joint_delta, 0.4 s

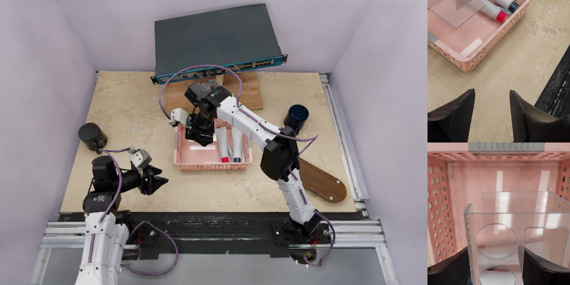R joints 44 129 125 -70 -14 -45, 326 47 123, -1 37 -93, 100 3 0, 51. L joints 6 26 20 -30 57 19, 168 182 143, 51 -79 -33, -78 -59 20, 42. Camera -160 17 970, 48 -1 -88, 0 -100 1

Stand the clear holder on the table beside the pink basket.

R538371439488524545485 L493508486496516500501
